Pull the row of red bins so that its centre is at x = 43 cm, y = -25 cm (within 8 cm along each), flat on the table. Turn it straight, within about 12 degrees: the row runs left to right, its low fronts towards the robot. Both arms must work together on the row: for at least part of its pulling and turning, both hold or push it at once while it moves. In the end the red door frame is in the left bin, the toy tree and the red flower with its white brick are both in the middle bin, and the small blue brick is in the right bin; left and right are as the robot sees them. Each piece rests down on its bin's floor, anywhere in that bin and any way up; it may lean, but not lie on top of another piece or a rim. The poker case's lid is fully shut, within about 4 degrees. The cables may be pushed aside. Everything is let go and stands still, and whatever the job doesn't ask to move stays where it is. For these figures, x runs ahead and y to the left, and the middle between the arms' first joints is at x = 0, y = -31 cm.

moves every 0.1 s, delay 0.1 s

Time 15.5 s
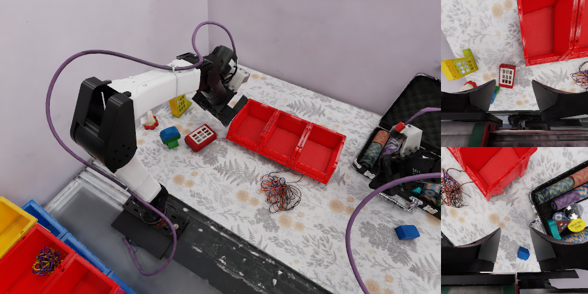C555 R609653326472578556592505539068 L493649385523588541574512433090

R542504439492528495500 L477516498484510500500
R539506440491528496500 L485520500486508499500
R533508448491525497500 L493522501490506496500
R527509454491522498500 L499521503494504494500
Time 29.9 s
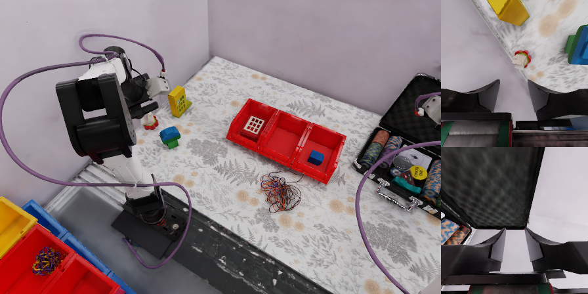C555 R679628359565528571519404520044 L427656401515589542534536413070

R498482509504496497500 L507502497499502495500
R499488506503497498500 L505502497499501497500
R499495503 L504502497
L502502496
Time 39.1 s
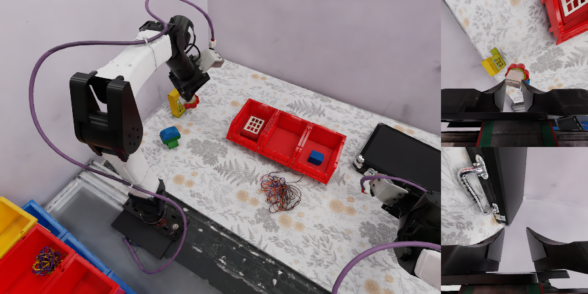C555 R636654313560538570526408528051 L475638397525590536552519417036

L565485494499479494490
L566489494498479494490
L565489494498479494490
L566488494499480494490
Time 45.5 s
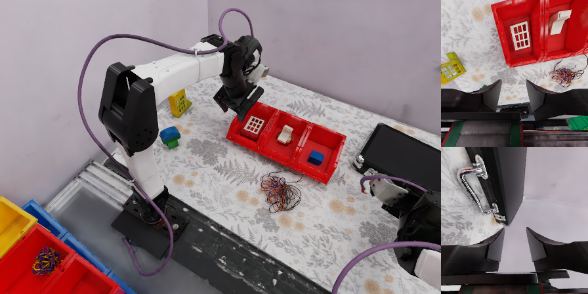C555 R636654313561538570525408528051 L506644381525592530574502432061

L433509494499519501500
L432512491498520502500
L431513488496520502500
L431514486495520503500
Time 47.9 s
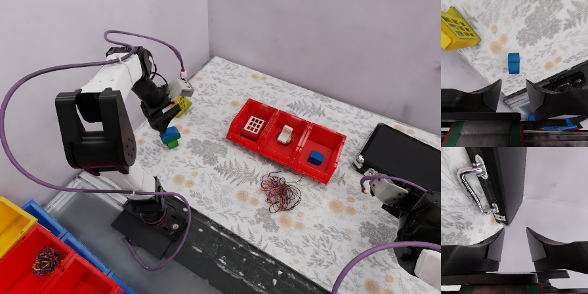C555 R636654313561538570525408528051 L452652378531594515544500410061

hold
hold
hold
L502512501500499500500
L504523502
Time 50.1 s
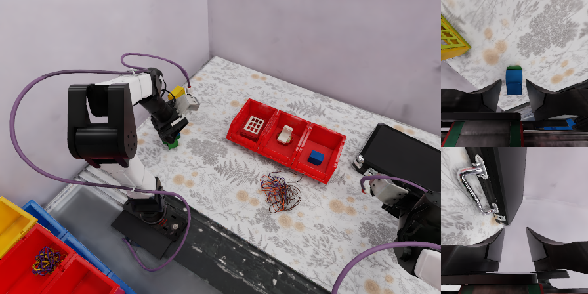C555 R636654313561538570525408528051 L455669379532593516546499411061

L498500500
hold
hold
hold
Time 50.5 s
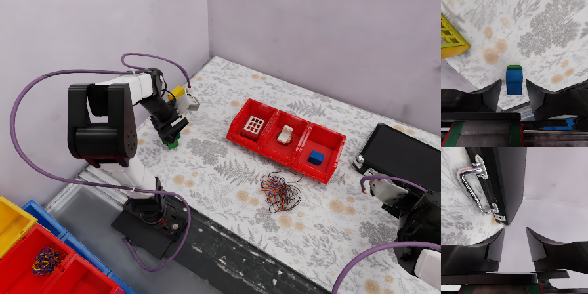C555 R636654313561538570525408528051 L455669379531594516547500412061

hold
hold
L500500500500500500460
L500500500500500500460
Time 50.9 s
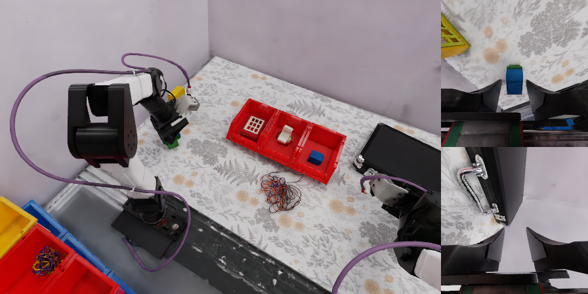C555 R636654313561538570525408528051 L454669379530594516547500412056

L500500500500500500460
L500500500500500500469
L500500500500500500469
L500500500500500500469
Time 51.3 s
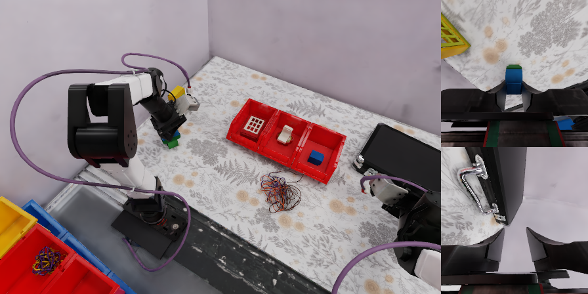C555 R636654313561538570525408528051 L454669379530594516547500412032

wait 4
L508490499
L516480498
L536468497500497499490
L550457498502494499490
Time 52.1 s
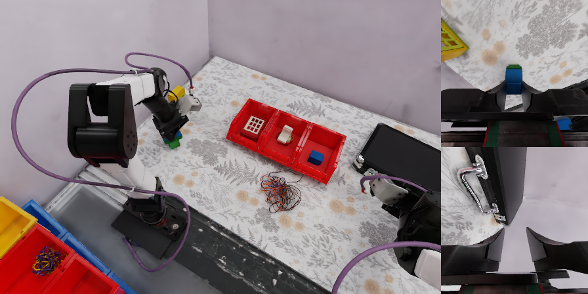C555 R636654313561538570525408528051 L457669379530594514546499411032

L560452498503491499490
L563452496503488499490
L562456495501486499490
L561459495500484499490
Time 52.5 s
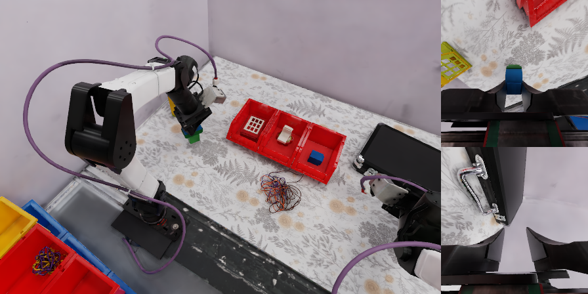C555 R636654313561538570525408528051 L477658377530594515545500411032

L561461495500484499490
L561465496499484500490
L560466495499484500490
L560465497499484500490
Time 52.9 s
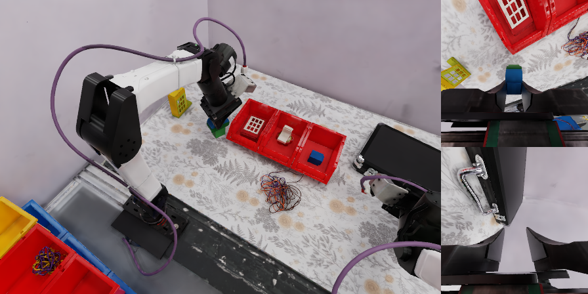C555 R636654313561538570525408528051 L499647375530594518552500414032

L560464497500485500490
L560464497500485500490
L560468496500485501490
L560471495500485501490
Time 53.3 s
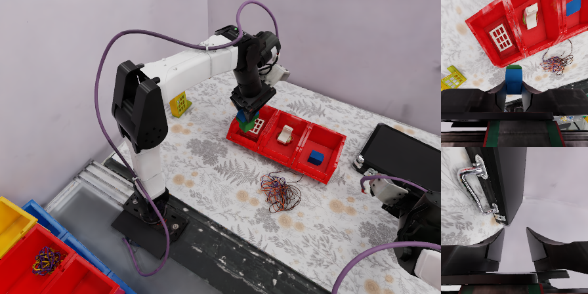C555 R636654313561538570525408528051 L521637373529593520558499419032

L559488494499485502490
L557503494499485502490
L542529495499488503490
L529547498500490503490
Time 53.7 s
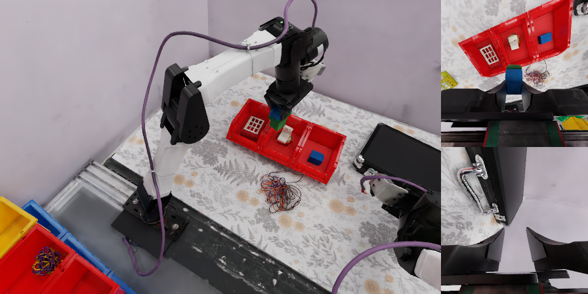C555 R636654313561538570525408528051 L544635371528594522565498424032

L514554502502493501490
L511554509504494497490
L512544512506496494490
L515529514507497491490
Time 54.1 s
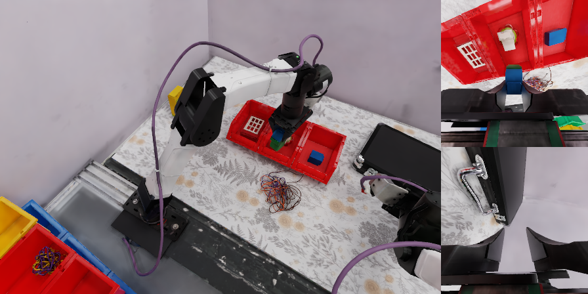C555 R636654313561538570525408528051 L545656367517597518569501428032

L516520514507498491490
L514526513506498494490
L514530513505498495490
L514533513504498496490
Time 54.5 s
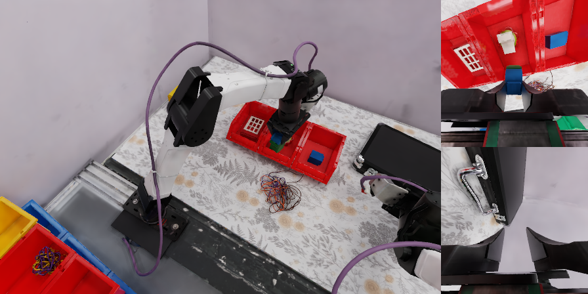C555 R636654313561538570525408528051 L546658368522595521570499428032

L514535513504498497490
L513537512503498499490
L507533509
L504511507
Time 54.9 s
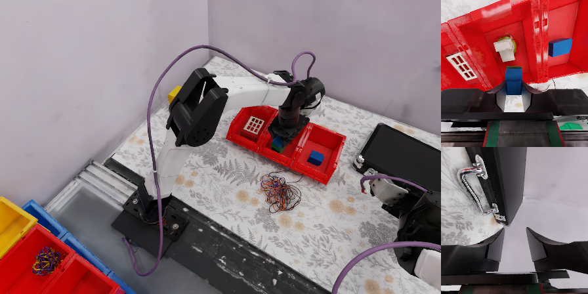C555 R636654313561538570525408528051 L548667369523595522570499429032

L504498506503499498490
L504498506503499498490
L504498506503499498490
L504498506503499498490
L504498506503499498490
L504498506503499498490
L502498503501499499514
L500498500500500500514
L501486501501500499513
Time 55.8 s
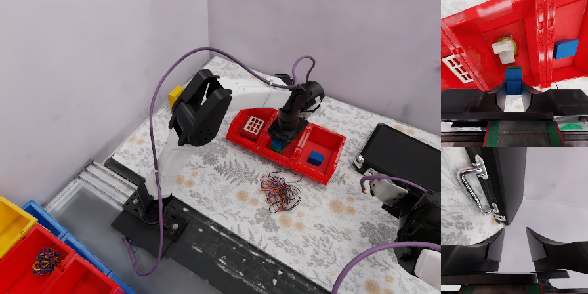C555 R636654313561538570525408528051 L548668369522595522570500429037

L501474502
L502457502
L504442503503499497500
L500443499503499497500
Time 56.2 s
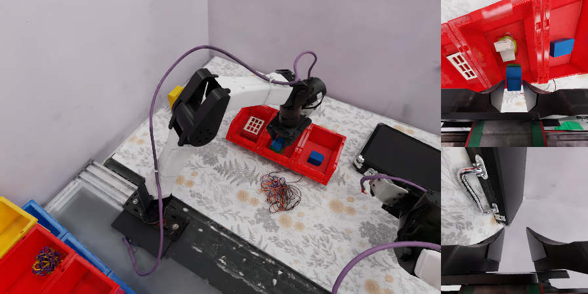C555 R636654313561538570525408528051 L549663369523595522570500429044

L493452494
L488463490
L489464490
L491466493503499498500
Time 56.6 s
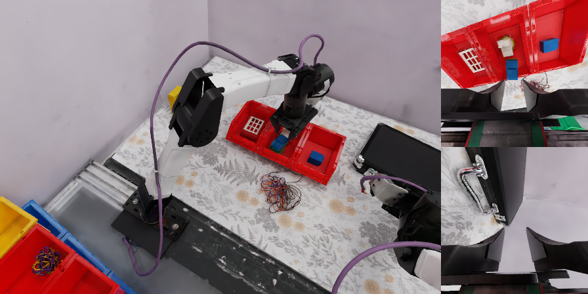C555 R636654313561538570525408528051 L548654368522595521570500429044

L492467494504499497500
L494467497504499495500
L495468498505499495500
L496472500505499495500
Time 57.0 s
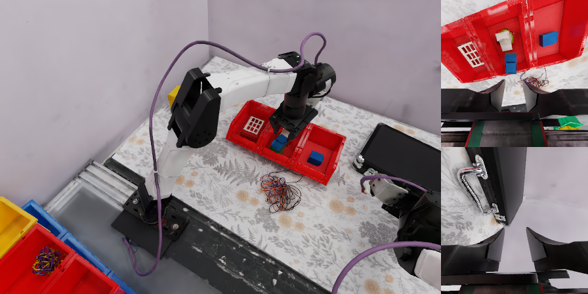C555 R636654313561538570525408528051 L547651365521596520570500429044

L497476501504499496500
L497479502504499497500
L496480503504498497500
L497480503504498497500
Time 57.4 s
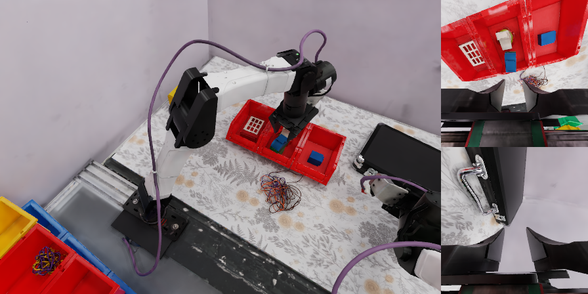C555 R636654313561538570525408528051 L547649365521595521570500429044

L498479503504498496500
L498480503504499496500
L500483503503499496500
L501489502502500497500
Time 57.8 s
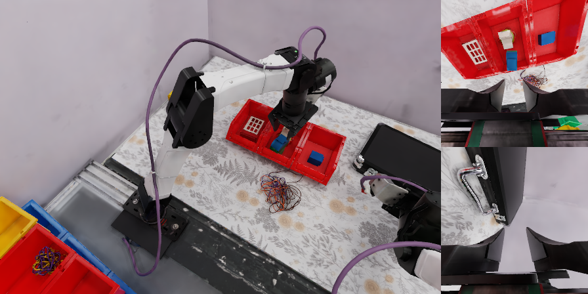C555 R636654313561538570525408528051 L546646365523595523571500429044

L501497502
L501503501
L501504501
L501504501
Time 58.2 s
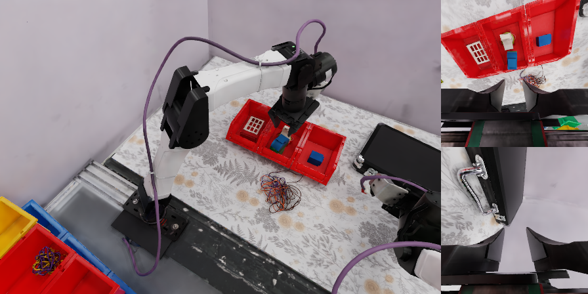C555 R636654313561538570525408528051 L546643365525594524571500430044

L501504501
L501504501
L501504501
L501504501
L501504500
L501504500
L501504500
L501504500
L501503500
L501503500
L501503500
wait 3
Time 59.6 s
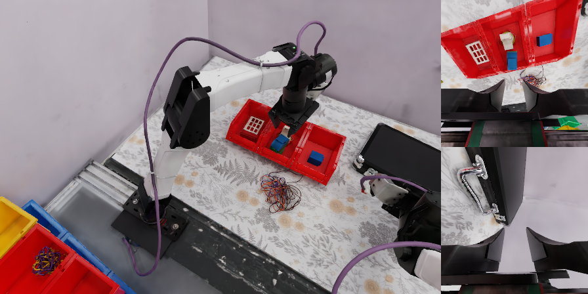C555 R636654313561538570525408528051 L546644365524594524571500430044

hold
hold
hold
hold
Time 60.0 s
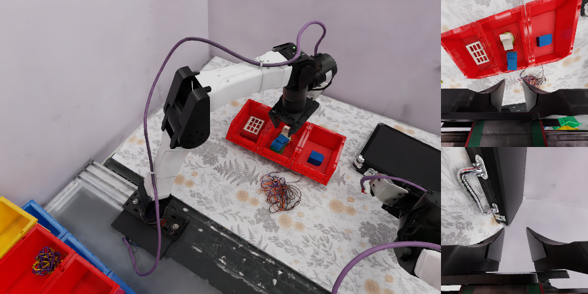C555 R636654313561538570525408528051 L546644365525594524571500430044

hold
hold
hold
hold
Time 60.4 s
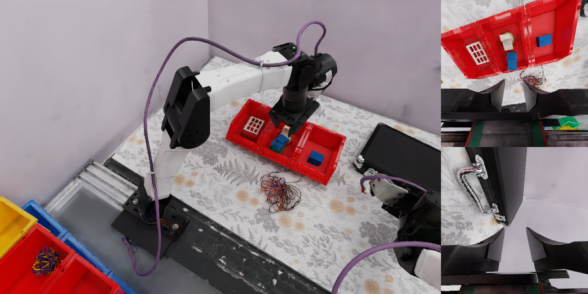C555 R636654313561538570525408528051 L546644365525594524571500430044

hold
hold
hold
hold
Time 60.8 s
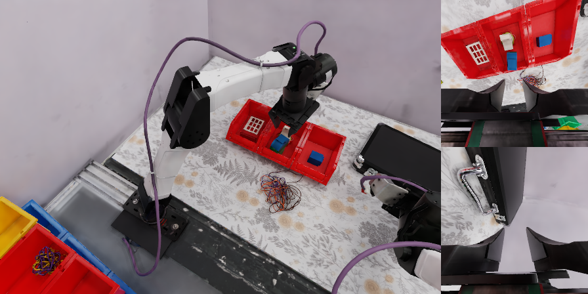C555 R636654313561538570525408528051 L546644365525594524571500429044

done
